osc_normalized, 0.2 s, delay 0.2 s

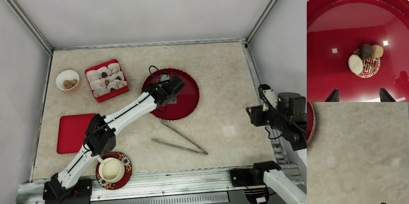R 245 -377 207, 62 6 -78, 9 -100 -1, 44. L 389 -48 75, 46 -16 -87, -10 -99 13, 47. Camera -10 37 927, 40 -2 -92, -6 -100 0

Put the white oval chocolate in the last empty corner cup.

[0.000, 0.000, 0.000, 0.000, 0.000, 0.000, 0.03, -0.003, -0.001, -0.003, 0.000, 0.000, 0.000, -0.04]
